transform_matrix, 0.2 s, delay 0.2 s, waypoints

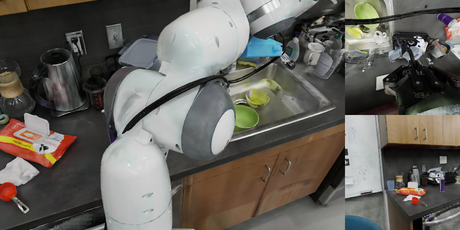R 528 -415 366, 62 26 -74, -11 96 25, 14. Camera -219 35 881, 67 -26 -70, -35 -94 2
matrix: -0.776 -0.108 0.622 0.528 0.075 0.962 0.261 -0.415 -0.627 0.249 -0.738 0.366; gripper: 0.014

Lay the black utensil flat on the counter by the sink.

matrix: -0.731 -0.178 0.658 0.492 -0.048 0.976 0.211 -0.357 -0.680 0.123 -0.722 0.319; gripper: 0.001
